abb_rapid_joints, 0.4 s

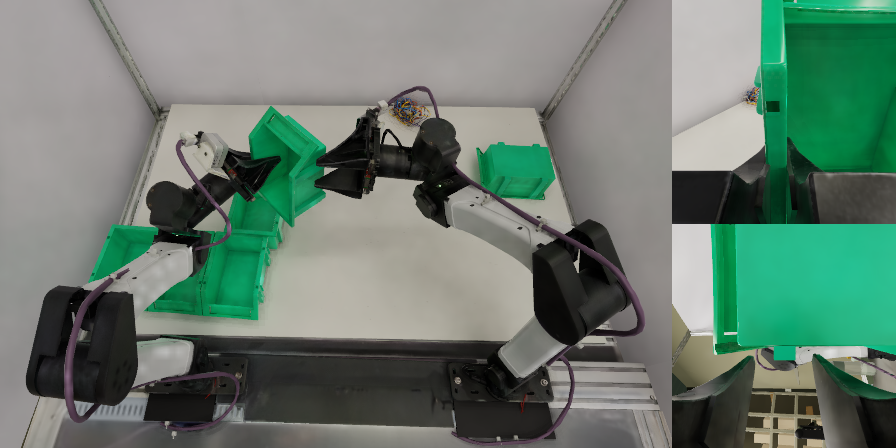R joints 31 96 64 39 -56 100, 282 49 329, 5 100 8, -8 8 -99, 51. L joints -6 74 30 65 42 -16, 350 150 279, 64 -73 24, -76 -65 2, 7. Camera -115 16 851, 49 2 -87, 2 -100 -1
T_ROB_R: MoveAbsJ [31.3,96.2,64.2,38.6,-56.0,100.2], vmax, fine, tool0;
T_ROB_R: g_MoveTo 51.2;
T_ROB_L: MoveAbsJ [-6.3,74.4,30.2,65.4,41.6,-15.6], vmax, fine, tool0;
T_ROB_L: g_MoveTo 7.0;

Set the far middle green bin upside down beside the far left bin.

T_ROB_R: MoveAbsJ [32.9,97.8,66.1,36.9,-53.0,99.9], vmax, fine, tool0;
T_ROB_R: g_MoveTo 52.4;
T_ROB_L: MoveAbsJ [-6.3,74.5,30.2,65.4,41.6,-15.6], vmax, fine, tool0;
T_ROB_L: g_MoveTo 0.4;
